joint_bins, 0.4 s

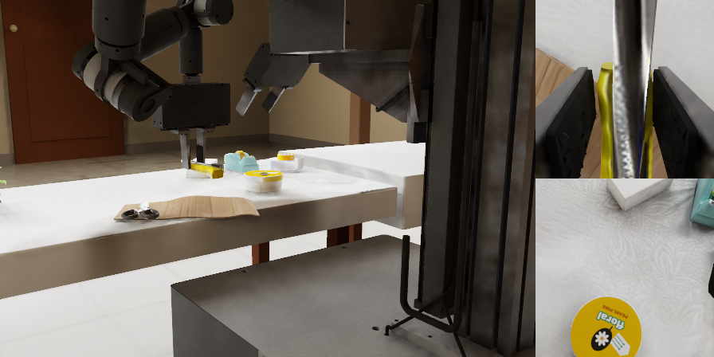R joints 150 -101 16 97 22 -102 -113, 425 -49 188, 59 19 -78, 32 -95 2, 86. L joints -128 -98 155 -92 -32 111 -77, 374 136 84, 3 -1 -100, 5 -100 1, 25. Camera -644 644 265, 81 -55 -19, -56 -83 0

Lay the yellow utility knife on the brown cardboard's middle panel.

128 130 131 130 121 121 133 253 141 133 126 110 137 136 158 53
